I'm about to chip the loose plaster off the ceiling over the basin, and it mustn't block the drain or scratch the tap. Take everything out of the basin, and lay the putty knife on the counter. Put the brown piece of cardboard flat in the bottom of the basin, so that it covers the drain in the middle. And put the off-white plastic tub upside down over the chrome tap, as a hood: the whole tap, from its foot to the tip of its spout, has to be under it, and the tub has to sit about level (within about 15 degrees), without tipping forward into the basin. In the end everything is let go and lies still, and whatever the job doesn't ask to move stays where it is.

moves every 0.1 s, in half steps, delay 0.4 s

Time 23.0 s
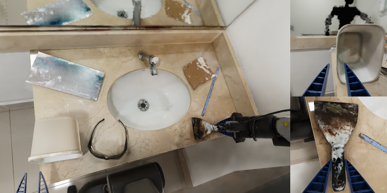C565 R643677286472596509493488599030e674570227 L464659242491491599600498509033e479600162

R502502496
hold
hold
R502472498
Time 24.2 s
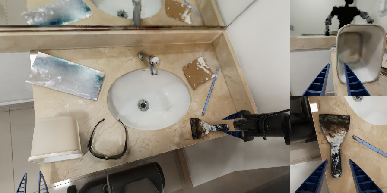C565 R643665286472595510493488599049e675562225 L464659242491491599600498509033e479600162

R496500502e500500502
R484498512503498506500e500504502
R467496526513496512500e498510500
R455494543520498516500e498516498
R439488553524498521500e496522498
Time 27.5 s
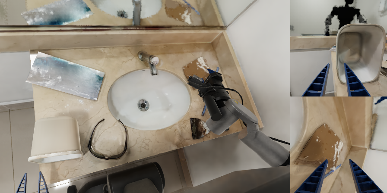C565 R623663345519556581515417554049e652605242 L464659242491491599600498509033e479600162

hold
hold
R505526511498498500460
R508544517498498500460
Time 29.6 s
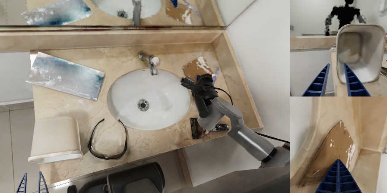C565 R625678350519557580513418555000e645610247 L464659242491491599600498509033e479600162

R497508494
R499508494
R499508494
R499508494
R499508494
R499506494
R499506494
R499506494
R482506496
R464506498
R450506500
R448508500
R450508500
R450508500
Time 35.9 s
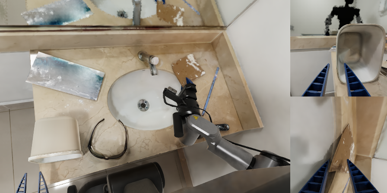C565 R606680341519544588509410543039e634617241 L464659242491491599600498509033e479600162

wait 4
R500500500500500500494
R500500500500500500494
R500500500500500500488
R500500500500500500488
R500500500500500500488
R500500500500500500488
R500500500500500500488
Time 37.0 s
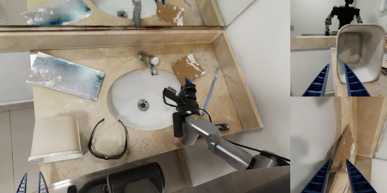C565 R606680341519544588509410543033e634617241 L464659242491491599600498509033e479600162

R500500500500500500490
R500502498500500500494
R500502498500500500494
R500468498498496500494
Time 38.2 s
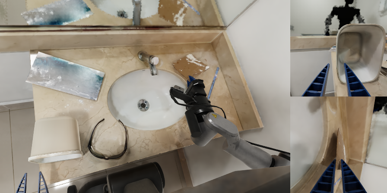C565 R604664340506548588501412548010e648608241 L464659242491491599600498509033e479600162

R504478502502492496500
R502498500502500498504
hold
hold
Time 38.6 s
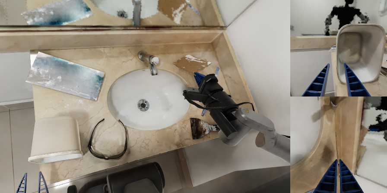C565 R602650338485552584487415551004e664592245 L464659242491491599600498509033e479600162

hold
hold
R482498478496486496500
R463498453493470493500
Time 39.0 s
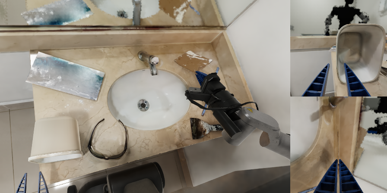C565 R602648338484552584485414550003e665590246 L464659242491491599600498509033e479600162

R453498440493462493500
R457500439493464493500
R457500439493464491500
R457500440491464491500
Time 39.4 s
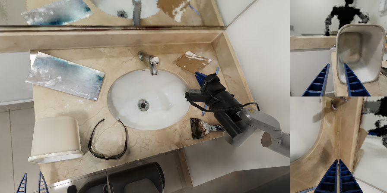C565 R600648335479553582480416550003e666587246 L464659242491491599600498509033e479600162

R456502444491464493500
R456502450495464495500
R461510455495464495500
R463516459493462495500
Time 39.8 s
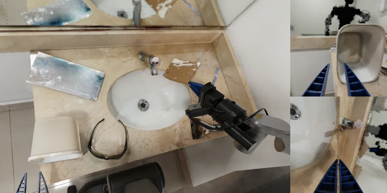C565 R591648323463559571463420547003e670578248 L464659242491491599600498509033e479600162

R469526472495464495500
R472532483494464497500
R477544491494464499500
R479550504496464502500
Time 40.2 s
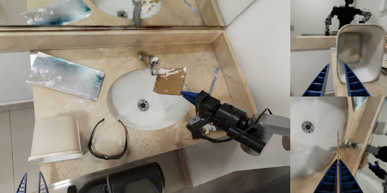C565 R583650312448564556448424539003e671571253 L464659242491491599600498509033e479600162

R483560510494464503500
R482564516494464503500
R484562518496468502500
R482560516498472502500
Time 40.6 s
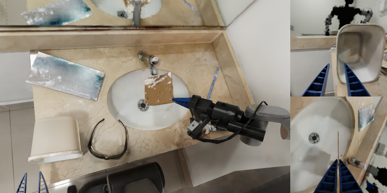C565 R577658308436567537438426528003e669569261 L464659242491491599600498509033e479600162

R485556510498484502500
R487552507500494500500
R492536499497510490514
R496522498494522479511
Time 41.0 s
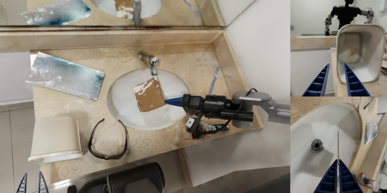C565 R574671310428567518435426516003e661573273 L464659242491491599600498509033e479600162

R493510495493524477518
R499514492491524477512
R501520492491524477515
R499524492490524479509
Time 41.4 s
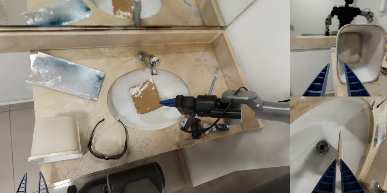C565 R574681311432572517431430518011e656579277 L464659242491491599600498509033e479600162

R499528492488524478512
R501532492486524478508
R500534496486524478511
R502538498486524480508
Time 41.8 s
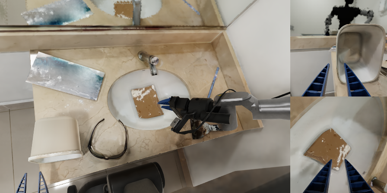C565 R575685310450583524425445537031e651576283 L464659242491491599600498509033e479600162

R504540500484524480511
R506540501484524482507
R499524506491514489500e478524499
R502520504493512491507e485526494
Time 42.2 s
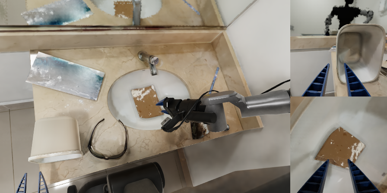C565 R576693308469592522426462556044e643579288 L464659242491491599600498509033e479600162

R502524500491516493507
R500524500491512493500
R500518504493508493500
R502512504496506496500
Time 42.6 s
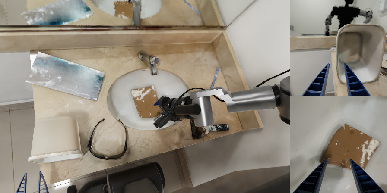C565 R578699308483597517431476568054e635583291 L464659242491491599600498509033e479600162

R504508502496506496500e495512495
R508508499496506496500
R506508499496508498500
R506508499494506497500
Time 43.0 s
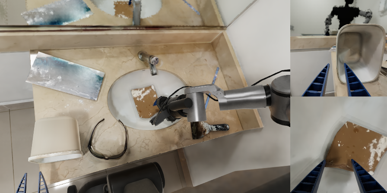C565 R579704308489599512436483575059e631586291 L464659242491491599600498509033e479600162

R504506500496504498500
hold
hold
hold
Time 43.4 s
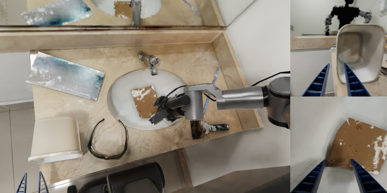C565 R581705308492599510439488578059e630588291 L464659242491491599600498509033e479600162

hold
R496482500 L498504504494510503500
R494464499 L495510507487520505500
R484452500500502504500 L491510507483526506500
R476448499497504508500 L495510509481528508500
R465448492495504511500 L495512509479530510500
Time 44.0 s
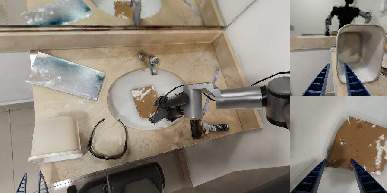C565 R581705308493599509440489579059e629587291 L464660242492492599600499508033e478600162

R455448489495504511500 L495512507479532510500
R446450481492504515500 L493510507479532510505
R438452479492504517500 L493510507479532510505e452462514
R436454478492506519500 L493508505478532512500e454462517
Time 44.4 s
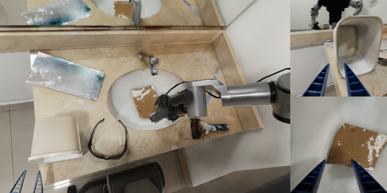C565 R577697306490599507442489580059e632583293 L462662243510505599599503490033e469594163

R432452476490506519500 L487504507478530514500
R434452476490506519500 L487502507478530514500
R434450478491506521500e506502497 L491502507480530514500
R436448476489506521500e507504495 L491500507480530514500
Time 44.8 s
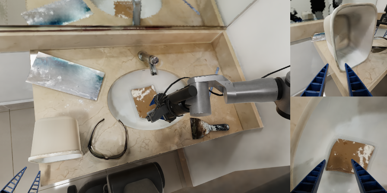C565 R567687302480598502445488583059e633579294 L462665244531522593594506467037e458586166

R439448475490508519500 L489498507480532514500
R440446477490508519500 L487494509482532516505
R438446477490506519500 L486490512482532518505
R440448479490506519494 L488486517484532516505
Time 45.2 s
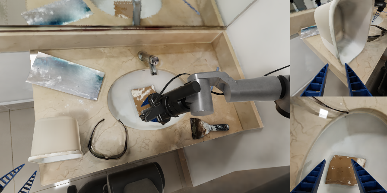C565 R554678297467594495451487586059e633578294 L459666245546539580585508447037e448577172

R436446476491506521494 L488482519484532516500
R435450472489508523494 L489478523486532518500
R435454468487506523500 L489472527486534518500
R436460466487506523500 L494466530486534516500
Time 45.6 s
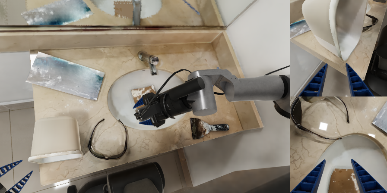C565 R542668292456589490457488590058e633579294 L457665246557554562570507429041e439567181

R432460466487508523500e491534487 L496462534488534515500
R432462462487508523500 L502458534488534515500
R432464462485508524500 L504456537486534514500
R432464460485506524500 L506454537484534514505
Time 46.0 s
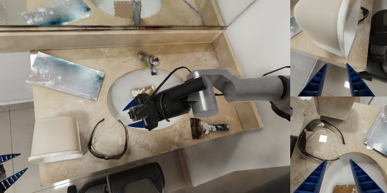C565 R529658286442580486464489593052e632580294 L455660250561568541551505414043e435558192

R432466464487508525500 L505456539484532516505
R438468466487508523500 L508462537486528514500
R445474469488506519500 L508468533488524515500
R453476474490506517500 L505474529488518515500
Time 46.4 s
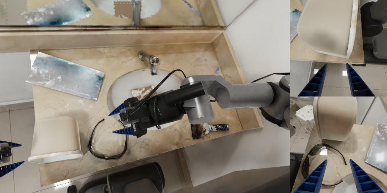C565 R516651279429569483470493595052e629587291 L455653255561577517530498405044e433553200

R456478477492504517500 L503476527488516513500
R475486487495502509500 L502486516493510507500
R492494497 L501494510
hold
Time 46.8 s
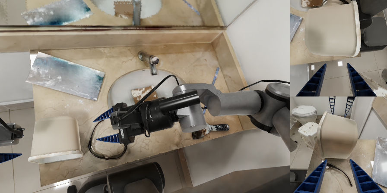C565 R504645273419556481475497597052e626594288 L456646261553584497513489401047e432554208

hold
hold
R494528503 L502528502
R489556505 L503558506
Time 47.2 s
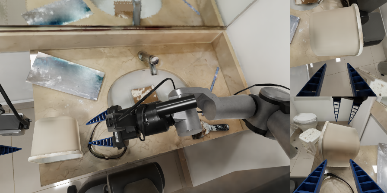C565 R500643270416551481477498597052e624597286 L457643264549586491508485401047e432556213

R492572501 L507568505
R492566497 L508564501
R492544497 L508542499
R492524497 L510524499
R484506498 L514508502
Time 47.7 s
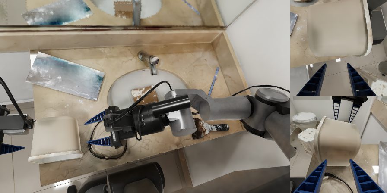C565 R498650271416551481477498597052e622599285 L457651265549587491508485401047e433560214

R478502495 L522504503
R472500497 L526502503
R472498499 L526502503e500490504
R484498500 L518500502e500490504
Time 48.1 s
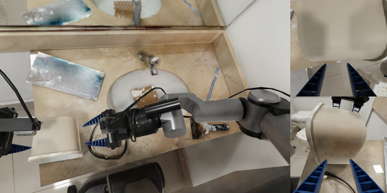C565 R497658271416551481477499597052e618600284 L459658265549587491508485401047e433565216

R488492497 L518496502
R490472497 L520478502
R490452499 L520460502
R487434507 L519446510
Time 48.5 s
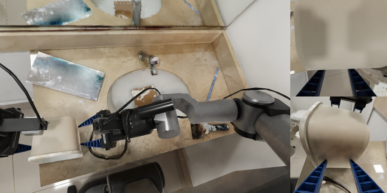C565 R493659270417552481477499597052e615602284 L461659265547588491508485401047e433565216

R488430513 L518440518
R488424519501500506500 L519436524503500494500
R489420523 L519432528503500494500
R488442515501500506500 L520456520
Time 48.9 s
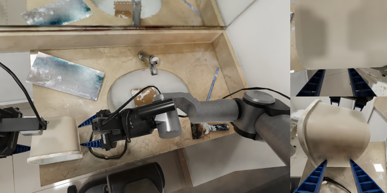C565 R493656270418553481477499597052e615601284 L461655265547588490509484402047e433562216

R487468507501500506500 L519480512
R488482499 L520494504
R488482499 L520494504
R490482499 L520494504
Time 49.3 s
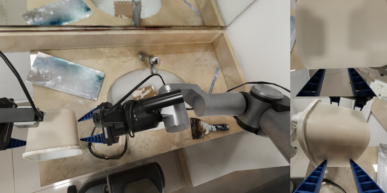C565 R493645273418553481477499597052e616598287 L461644268547588491509485402047e433557216

R490482499 L520494504
R488482499 L520494504
R488482499 L520494504
R488482499 L520494504
R488482499 L520494504
R488482499 L520494504
R488482499 L520494504
R488482499 L520494504
R501476512505502505500 L530488518507502495500
R513468526511502505500 L539482531513504495500
R524460539519502506500 L551476548521506494500
R531458548523504507500 L558472555525506495500
R522464533517502506500 L549476542519504496500
R522464533515502506500 L549476542519504496500
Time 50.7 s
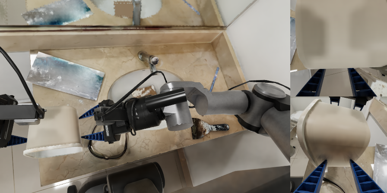C565 R495643275418554483478497597052e618596288 L463642271547588493509487401047e433556216

R529460542522502505500 L556474551523506495500
R527460541522504505500 L555472549523506495500
R528462540522504505500 L555474549523506495500
R533462544522502505500 L560472553525506495500
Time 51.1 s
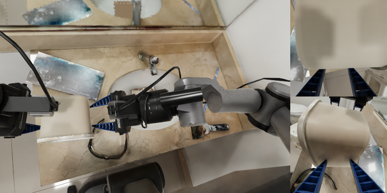C565 R502639284417555492480483596052e625593288 L469639279547588504506501400047e433555216

R530464540519502506500 L557474549521506496500
R530464540521502507500 L557472547521506496500
R533462542524502505500 L560472551525508495500
R528464540522502505500 L555474547523506495500
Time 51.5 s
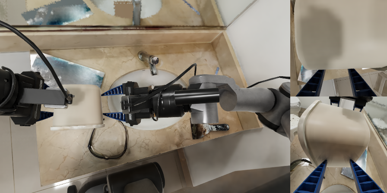C565 R509634293417556503482469593052e633590288 L477635289548586516503516401047e433555217

R528466538522502505500 L555474547523506497500
R533464542524502505500 L560470551525508497500
R530466538520502504500 L557472545521508496500
R530468536520502504500 L557474543521506496500
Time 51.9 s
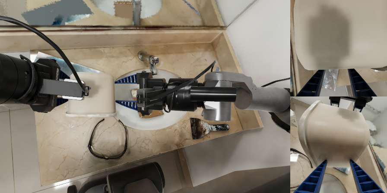C565 R517630302417554513485455588052e641585286 L485630300548583528501531405047e433557220

R534466540524502503500 L561474549523506495500
R528470536522500503500 L557476543521508494500
R528470536522500505500 L557474543521508496500
R533468542524500505500 L561472547525506497500
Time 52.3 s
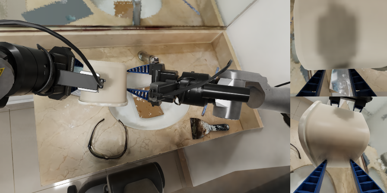C565 R525625311417551523487442581052e647581284 L492626310549578539498545411047e434560223

R530472538522502503500 L560474541523506495500e513534524
R532474536522502503500 L560476541523508495500e515540526
R536472538524502503500 L563476546523508495500
R528476534520500502500 L558478537521508496500
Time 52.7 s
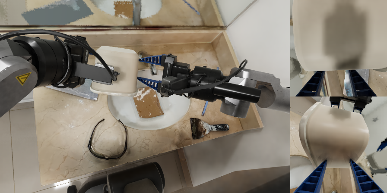C565 R532621320418547533489430571052e653577281 L500622320550572549495558419047e435564228

R530480534522500503500 L560482537523508497500
R538482539528502503500 L567484544527508495500
R529488528520502502500 L559488529519508494500
R531494524520502502500 L559496525519508494500
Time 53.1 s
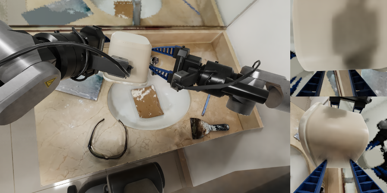C565 R541617328419541542490420559051e658575276 L508619330551563558493571430047e438570233

R539494529528500501500 L568498536527508495500
R528500517518500502500 L558502521517506494500
R529508513518500502500 L559510515519506492500
R538510519526500499500 L568514524527508493500
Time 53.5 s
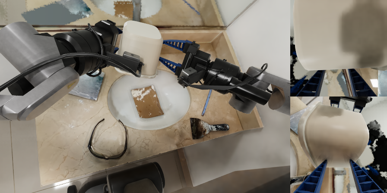C565 R549615336421534550491412546051e661577271 L516617338553553566491581442047e442577238

R529512511516502500500 L557514511517508494500
R525516507516502502500 L554516506517508494500
R526518505522500501500 L557520509521506492500
R532526506518500500500 L560530503517506492500e547556495
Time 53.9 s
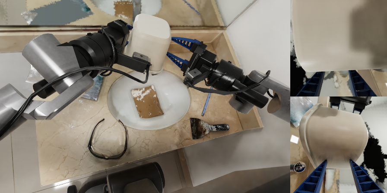C565 R557617342422526556490405531051e663582264 L524618345555541573491589456047e448586240

R514510500510500501500 L542512499511506495500
R508504499508500501500 L536506498509506495500
R508506499510498501500 L538508500511506495500
R510508499510498501500 L538512499511504495500
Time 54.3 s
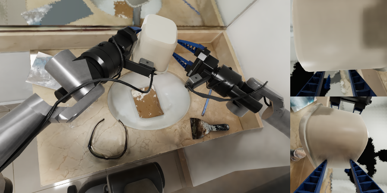C565 R564622345423520561489402518051e662589256 L532623349558530576492595469047e455595241

R506506499510498501500 L534508498508504497500
R502502498508498501500 L530504498506504497500
R500500498506498501500 L529502497506504497500
R500500498506498501500 L529502495506504497500
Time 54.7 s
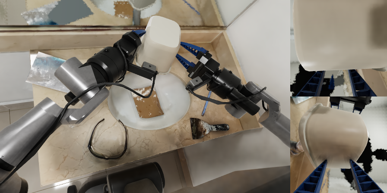C565 R568624346424517563488401512051e661593252 L536626351559524577493597476047e460600241

R500500498506498503500 L529504495506504497500
R500500498506498503500 L529504495506506497500
R498498496506498501500 L525502493504506498500
R493494495 L521498492
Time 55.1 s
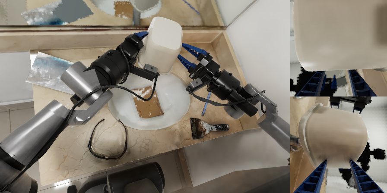C565 R571626347425514564487401508051e660596250 L539628352560520578494598480047e463602241

R491492495 L519496494
R489492495 L519496494
R489492495 L519494494
R489492495 L517494492
